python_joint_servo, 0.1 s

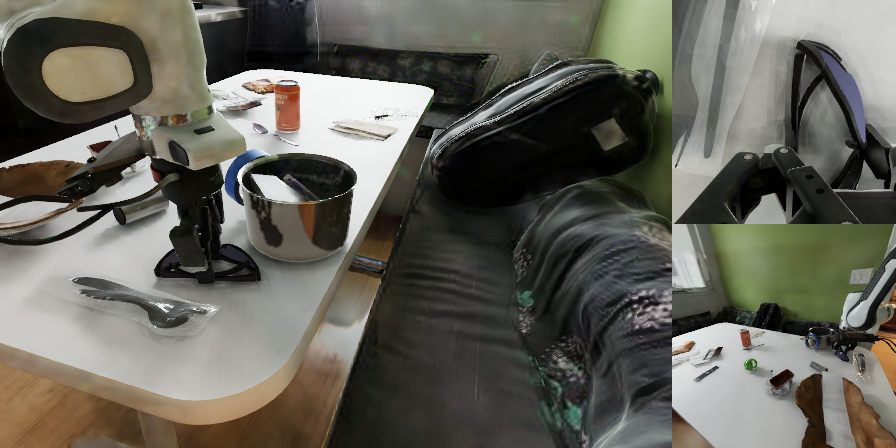R joints 1 32 -7 -132 8 169 35, 519 -79 11, 5 -6 -100, 75 67 0, 51. Camera 272 -507 356, 66 56 -50, 66 -75 4
arm.servo_j([0.024, 0.559, -0.129, -2.304, 0.148, 2.944, 0.605])
arm.gripper.move(0.051)

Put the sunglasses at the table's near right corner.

arm.gripper.move(0.066)
